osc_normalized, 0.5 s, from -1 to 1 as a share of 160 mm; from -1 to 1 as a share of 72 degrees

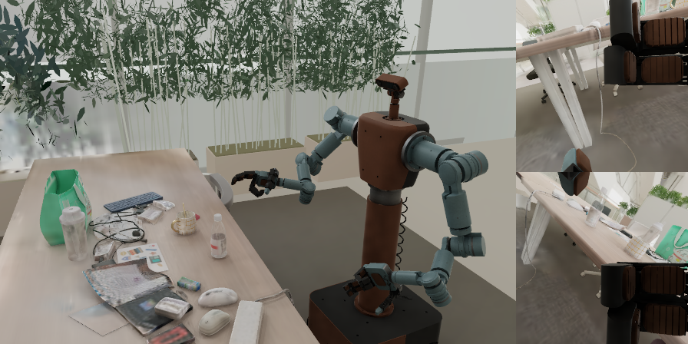R 518 -293 119, 53 69 -49, -73 67 14, 145, tips -79 -43 124, -126 -204 91, -100 -217 86, -14 -82 61, 5 -92 52. L 364 363 -104, 82 33 -47, 33 -94 -9, 147, tips -81 47 121, -118 210 87, -92 222 82, -12 82 61, 8 92 53. Base. Camera 1309 1494 927, -39 -86 -34, -91 41 0

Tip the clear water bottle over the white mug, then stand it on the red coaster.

[0.000, 0.000, 0.000, 0.000, 0.000, 0.000, -1.00, 0.000, 0.000, 0.000, 0.000, 0.000, 0.000, 0.000, 0.000, 0.000, 0.000, 0.000, 0.000, 0.000, 0.000, 0.000, 0.000, 0.000, 0.000, 0.000, 0.000, 0.000, -1.00, 0.000, 0.000, 0.000, 0.000, 0.000, 0.000, 0.000, 0.000, 0.000, 0.000, 0.000, 0.000, 0.000, 0.000, 0.000, 0.146, 0.064, 0.019]
